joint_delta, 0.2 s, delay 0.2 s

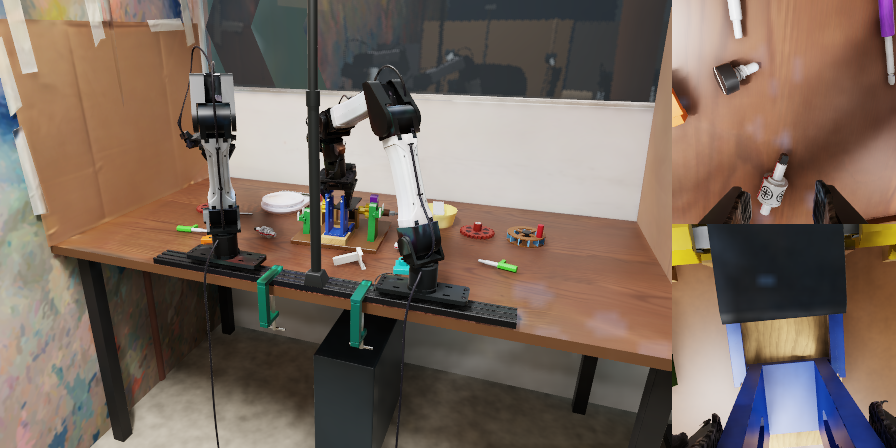R joints 51 112 90 -58 11 49, 282 48 121, 25 0 -97, 0 -100 1, 54. L joints 32 71 68 -72 0 -60, 204 381 207, 20 14 -97, 98 4 21, 30. Camera -982 -405 575, 88 32 -36, 34 -94 0

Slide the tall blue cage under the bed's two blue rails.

R489515519503507492459 L500500500500500500501
